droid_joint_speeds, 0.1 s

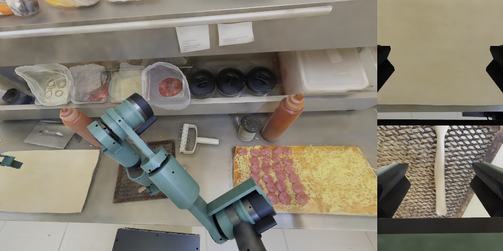R joints 150 -95 -110 -78 31 127 111, 403 -96 66, 0 0 -100, -87 -49 0, 55. L joints 49 81 -89 -108 -30 143 -36, 407 457 107, 0 1 -100, 2 -100 -1, 75. Camera 290 -275 624, 52 10 -85, 7 -99 -8

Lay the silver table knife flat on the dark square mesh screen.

[-0.05, 0.03, -0.04, 0.03, 0.01, -0.11, -0.10, 0.51, 0.00, 0.00, 0.00, 0.00, 0.00, 0.00, 0.00, 0.00]
